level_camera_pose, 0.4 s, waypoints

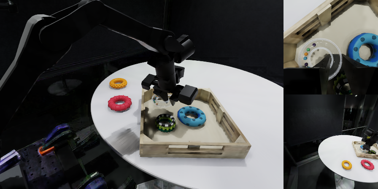R 100 319 472, 21 94 25, 78 -1 -62, 19. Camera 367, 0 52 85, 100 1 0
R525580368521594525578499438019

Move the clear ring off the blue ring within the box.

R525584368522594525578499437007
